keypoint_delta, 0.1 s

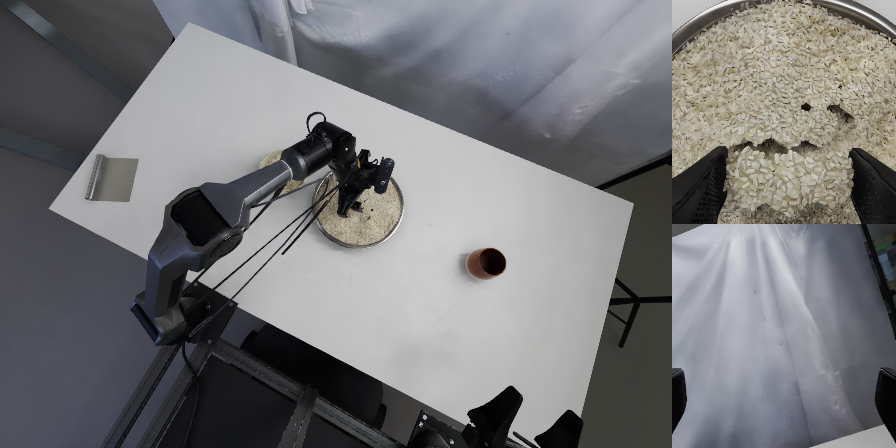R 277 466 -132, 45 -35 82, 88 32 -35, 100. L 65 706 259, 32 94 -14, -35 -2 -94, 59. Camera 786, 0 96 26, 100 0 0

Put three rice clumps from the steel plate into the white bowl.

R500500500 L493500501506500507496500501
